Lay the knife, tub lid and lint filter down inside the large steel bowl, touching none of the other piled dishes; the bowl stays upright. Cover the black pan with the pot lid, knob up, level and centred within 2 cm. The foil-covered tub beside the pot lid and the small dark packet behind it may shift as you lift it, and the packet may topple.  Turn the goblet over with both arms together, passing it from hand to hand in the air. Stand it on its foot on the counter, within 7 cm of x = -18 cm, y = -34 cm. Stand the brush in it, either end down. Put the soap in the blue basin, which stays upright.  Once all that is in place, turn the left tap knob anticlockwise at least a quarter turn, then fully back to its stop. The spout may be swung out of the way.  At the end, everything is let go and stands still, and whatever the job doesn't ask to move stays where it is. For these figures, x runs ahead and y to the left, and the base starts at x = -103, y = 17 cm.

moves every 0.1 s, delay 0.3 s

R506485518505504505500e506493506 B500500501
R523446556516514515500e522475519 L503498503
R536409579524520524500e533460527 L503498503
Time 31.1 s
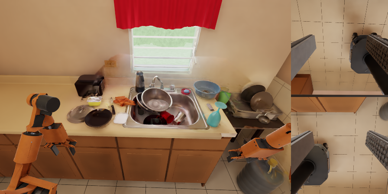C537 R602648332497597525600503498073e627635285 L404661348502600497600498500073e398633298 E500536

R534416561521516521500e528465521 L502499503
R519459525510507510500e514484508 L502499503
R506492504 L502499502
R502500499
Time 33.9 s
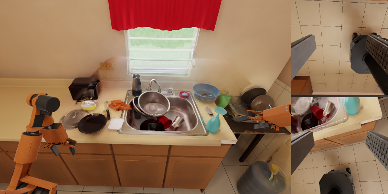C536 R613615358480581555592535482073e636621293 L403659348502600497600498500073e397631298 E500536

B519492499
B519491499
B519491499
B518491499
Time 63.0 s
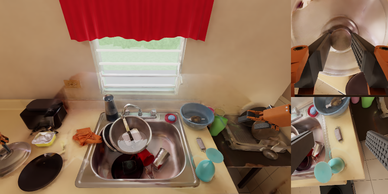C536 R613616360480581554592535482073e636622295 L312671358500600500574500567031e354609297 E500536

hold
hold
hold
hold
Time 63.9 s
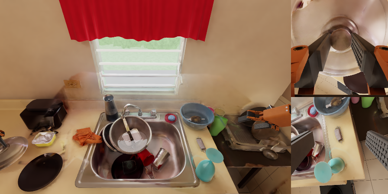C536 R613616360480581554592535482073e636622295 L314659358500600499574500567031e354606300 E500536

L556500495499514502490e546531507
L561499489499514502490e552532505
L564499481500512500490e556531501
L563500474500509498490e556528498
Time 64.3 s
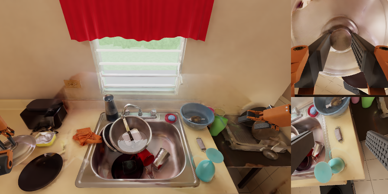C536 R613616360480581554592535482073e636622295 L328657359496600499584504554031e365613302 E500536

L558500470500506497490e553524496
L550500470500504497490e547518494
L539501474500502497490e537513494
L524502483e522508496
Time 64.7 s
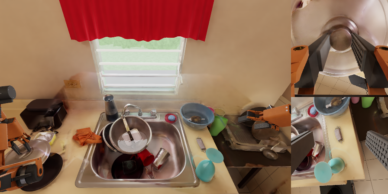C536 R613616360480581554592535482073e636622295 L351657352496600499591504541031e385624303 E500536

L509501494e508503498
L502500499
hold
hold
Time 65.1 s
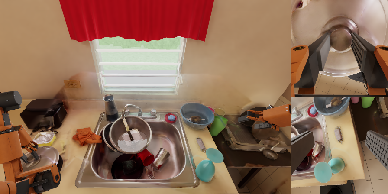C536 R613616360480581554592535482073e636622295 L368657341500600499593501538031e400630301 E500536

hold
L499516505e502506494
L497546512e505516482
L497552511e505517480
L500528503e503509489
L500507499
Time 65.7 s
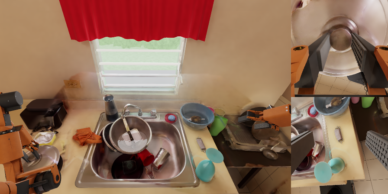C536 R613616360480581554592535482073e636622295 L367661343499600500593501538031e400631300 E500536

hold
hold
hold
L500500500500500499540
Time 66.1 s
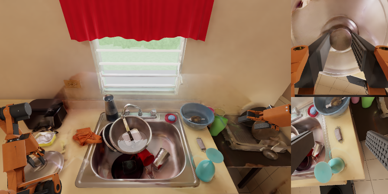C536 R613616360480581554592535482073e636622295 L367673344499600498593501538031e402635295 E500536

L500500501500500499540
L502489502500500500539
L505478503500501500520
L513470509503506499506
L521466514505511498500
L524467516505513497500
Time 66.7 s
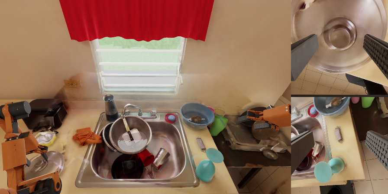C536 R613616360480581554592535482073e636622295 L367671344500600499593500537067e402635295 E500536

L525469517505514497500
L525470518506515497500
L525470518506515496500
L525470518506515496500
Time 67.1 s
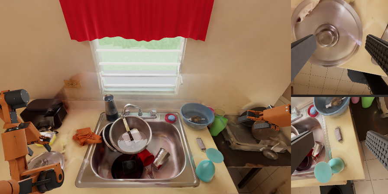C536 R613616360480581554592535482073e636622295 L375656350503600505597496523071e403629303 E500536

L525469518506515497500
L514482510503509499500
L504495503
Le505499501
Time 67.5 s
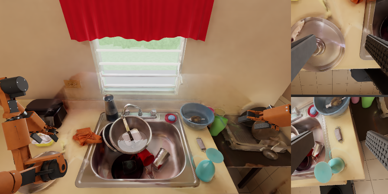C536 R613616360480581554592535482073e636622295 L384645357509599511600491503071e405623309 E500536

hold
hold
hold
hold
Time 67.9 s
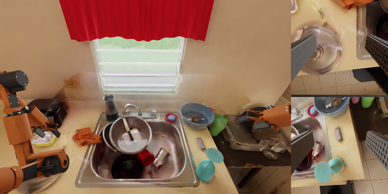C536 R613616360480581554592535482073e636622295 L388640360510598514599490494071e407619311 E500536

hold
L501501502501501500500e501501499
L504505508503503502500e502505496
L510510517505506504500e503510493
L518515525507510505500e504514489
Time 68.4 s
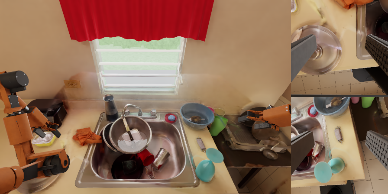C536 R613616360480581554592535482073e636622295 L388640360511598514599490494071e407620311 E500536

L529519531509514506500e505518486
L542523534510517506500e507521482
L557526534512520505500e509523479
L573528530513523503500e510524475
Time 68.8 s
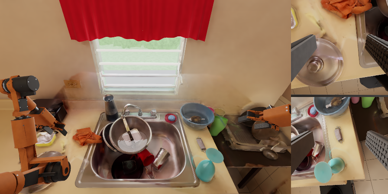C536 R613616360480581554592535482073e636622295 L394644369507597522598497482071e409624308 E500536

L590530522513525499500e511525472
L606529510513526496500e512524470
L619526495512527493500e513524468
L627522479511527489500e514522466
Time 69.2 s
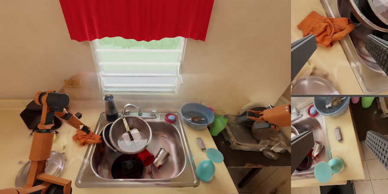C536 R613616360480581554592535482073e636622295 L420655383510592537588509454071e412633299 E500536

L630516464510525486500e514521465
L629508449509524484500e514519464
L622499438507522483500e514516465
L610491431505519482500e513513468
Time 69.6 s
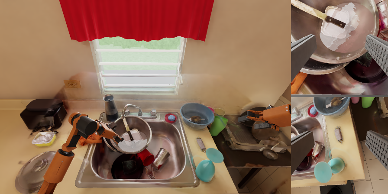C536 R613616360480581554592535482073e636622295 L471665379537582544565511425071e418643286 E500536

L594485430503517482500e512511470
L577482435502514484500e511508474
L559480446501510486500e509506479
L541484458500507490500e506504485
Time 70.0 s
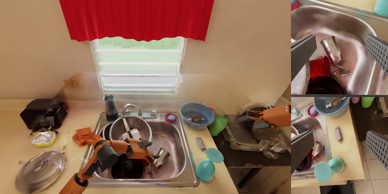C536 R613616360480581554592535482073e636622295 L520663354568564535541506409071e423649272 E500536

L523490475500504494500e504502491
L508496492e502501497
hold
hold
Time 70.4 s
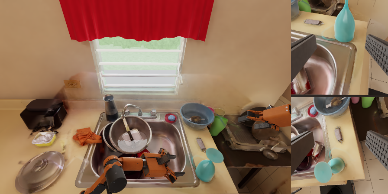C536 R613616360480581554592535482073e636622295 L543656333583550525528500404071e426651264 E500536

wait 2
L504499500e501499502
L514499501501501497500e503498505
L527498503502502494500e505497508
L536497504502503493500e508495512
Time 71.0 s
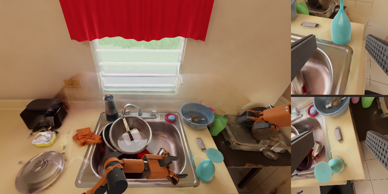C536 R613616360480581554592535482073e636622295 L544656332584549524528500404071e427651263 E500536

L542496505502503492500e511493515
L544497506502501490500e511492515
L543498508502500490500e511492515
L539499510502500490500e512491516
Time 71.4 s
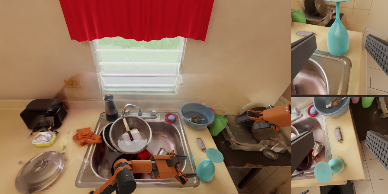C536 R613616360480581554592535482073e636622295 L556655333588541523525500403071e429650266 E500536

L533499512502499491500e511491515
L526501512502498492500e510492514
L520501512502498493500e508493511
L513502510501498495500e506494509
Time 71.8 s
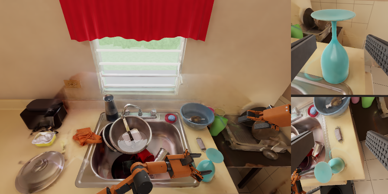C536 R613616360480581554592535482073e636622295 L574655336593527523525499403071e434647273 E500536

L507500506501498497500e504497505
L503500503e502499502
hold
hold
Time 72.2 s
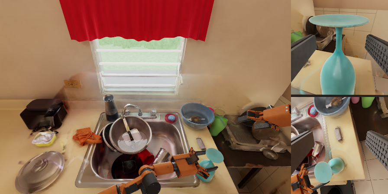C536 R613616360480581554592535482073e636622295 L581655340595518527527499404071e437644277 E500536

hold
hold
L500500500500500500460
L500500500500500500460
L500500500500500500460
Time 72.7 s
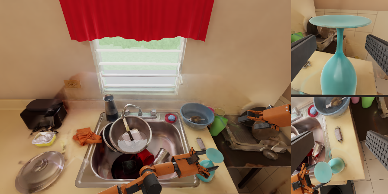C536 R613616360480581554592535482073e636622295 L582655341595518527528499404071e437644277 E500536

L500500500500500500460
L500500500500500500475
L500500500500500500491
L500500500500500500492
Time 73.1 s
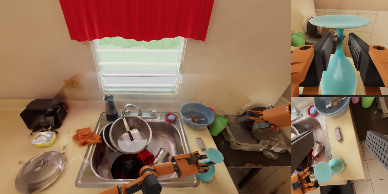C536 R613616360480581554592535482073e636622295 L582655341595518527528499404025e437644277 E500536

L500500500500500500492
L500501500500500500492
hold
L498490500
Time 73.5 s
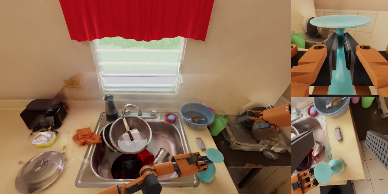C536 R613616360480581554592535482073e636622295 L582655341595518527528500404009e437644277 E500536

L496481500
L494469500
L493461500
L496476500
L499493500
hold
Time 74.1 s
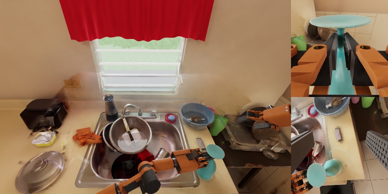C536 R613616360480581554592535482073e636622295 L580645341595518527528500404009e438644276 E500536

hold
hold
hold
L499500501498500500492e500500501
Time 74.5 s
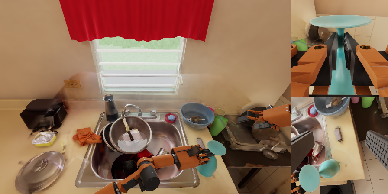C536 R613616360480581554592535482073e636622295 L579641341595518527527500404009e438644276 E500536

L496501505494499498492e499501499
L492500510488497495492e499502497
L487499514482496492492e498503495
L482498518478495489492e497504493
L478498522474494487492e497505491
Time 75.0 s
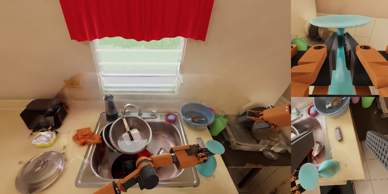C536 R613616360480581554592535482073e636622295 L578641343595517527529494404009e438644275 E500536

L474496526472493484492e497505490
L470494529470492481492e496505489
L465492531468492479492e496505488
L459491532468492478492e497505487
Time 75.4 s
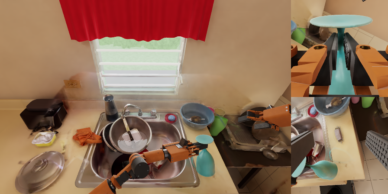C536 R613616360480581554592535482073e636622295 L570640351595511530532458415009e437646272 E500536

L454489534469491476492e497505486
L450489535471491474492e497505486
L446489534473492473492e497504486
L443489533475492473492e497504486
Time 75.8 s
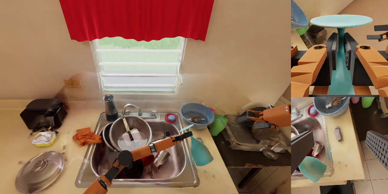C536 R613616360480581554592535482073e636622295 L554636365591497541520417449009e436648267 E500536

L442490530477492474492e498504486
L442492528481492476492e498503487
L444493524484493478492e498503489
L449495519487494480492e499502490
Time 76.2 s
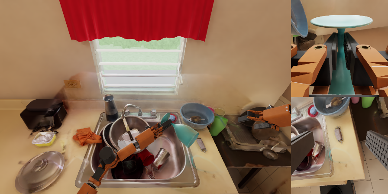C536 R613616360480581554592535482073e636622295 L531631379581482556488402486009e434650261 E500536

L457496515491495484492e499502492
L469497510493496488492e500501494
L482497505496498493492e500501496
L493498501e500500498
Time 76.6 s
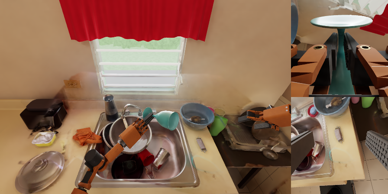C536 R613616360480581554592535482073e636622295 L509629389567473569459409504009e434650257 E500536

hold
hold
hold
hold
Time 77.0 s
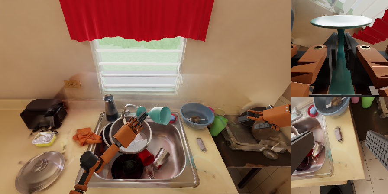C536 R613616360480581554592535482073e636622295 L502628391563471572451413507009e434651255 E500536

R489503504501499502500e494504501
R461509511502496507500e478515499
R426514516504493514500e457528495
R397514515506492521500e440538487
R382509508505492526500e429541478
R383500499504493529500e426536472
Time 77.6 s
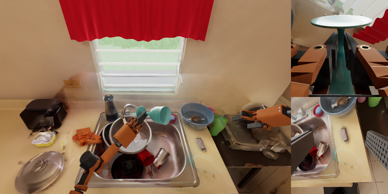C536 R608617362475580555591539484073e633625295 L502628391563470572451413507009e434651255 E500536

R396491493503496529500e431529467
R421487490501498524500e444520470
R453489493500499515500e465510481
R482495497500499506500e486503493
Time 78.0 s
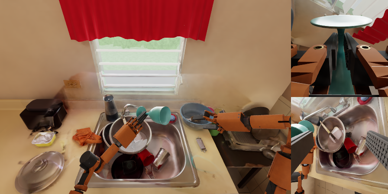C536 R557620366441557557569573498073e604641286 L502628391563470572451413507009e434651255 E500536

R496500499
hold
hold
hold
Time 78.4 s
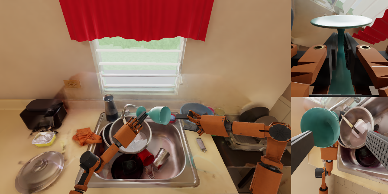C536 R539616363430545555554584500073e589645279 L502628391563470572451413507009e434651255 E500536

hold
R489506509e493501498
R467520526e480502495
R461525527e477502493
R479513512e487501496
R495503502
hold
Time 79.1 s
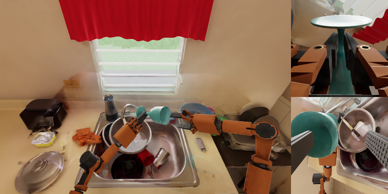C536 R532621370430545556554584500073e586646278 L502628391563470572451413507009e434651255 E500536

hold
hold
R500500500500500500460
R500500500500500500460
R500500500500501500460
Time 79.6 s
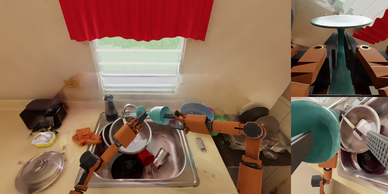C536 R527623371430545555554584500073e582646277 L502628391563470572451413507009e434651255 E500536

R500500500500500500460
R500500500500500500476
R500500500500500500491
hold
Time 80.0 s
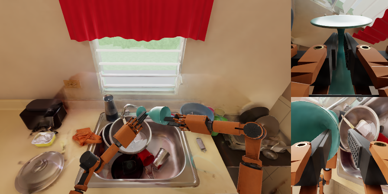C536 R528623371430545556554584500018e582646276 L502628391563470572451413507009e434651255 E500536

hold
hold
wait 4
L500500500500500500540
L500500500500500500540
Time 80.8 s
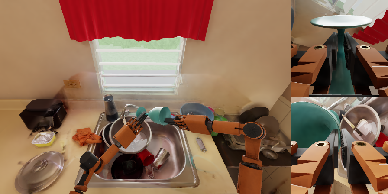C536 R527623371430544555553585500004e582646276 L502629390563471572450414508009e434651255 E500536

L500500500500500500540
L500501500500500500539e490503502
L500500500500500499525e490503502
L500501500499500500515
L495491494
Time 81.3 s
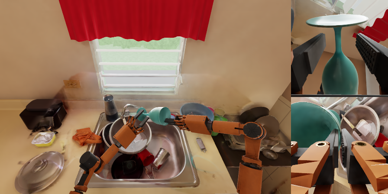C536 R527624371430545555554584500004e582646276 L502629390563470572451413507052e433651255 E500536

L489481487
L481473478
L477466472e408507506
L487481482e431502511
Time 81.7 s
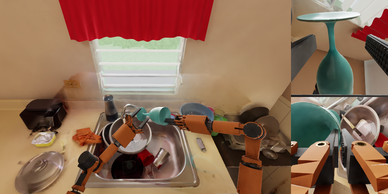C536 R527623371430545555554584500004e582646276 L500625389563470572450414508071e426652255 E500536

L497500492
L501502498
L501502498
L501502499
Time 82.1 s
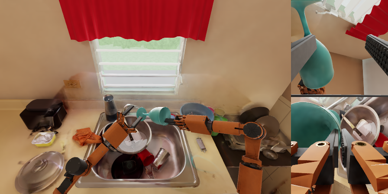C536 R527623371430545555554584500004e582646276 L493615381562471573451413507071e405655255 E500536

L501502499
hold
hold
hold
